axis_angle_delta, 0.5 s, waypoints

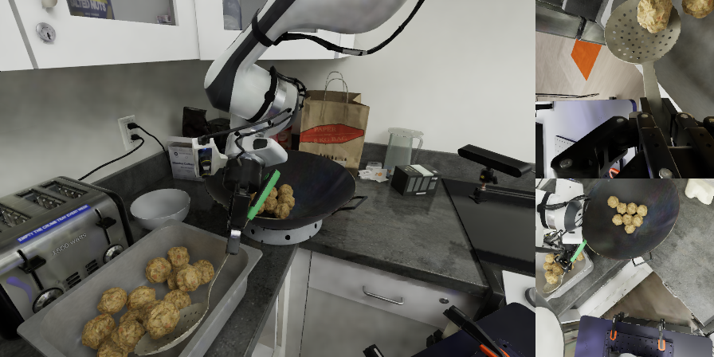R 398 258 167, -66 42 -63, 66 -9 -75, 17. Camera 47 362 492, 80 -39 -46, -44 -90 1

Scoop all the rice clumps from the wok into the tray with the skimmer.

position: 0.3 2.4 1.4; rotation: -0.41 0.74 -0.53 21.7; gripper: 0.0
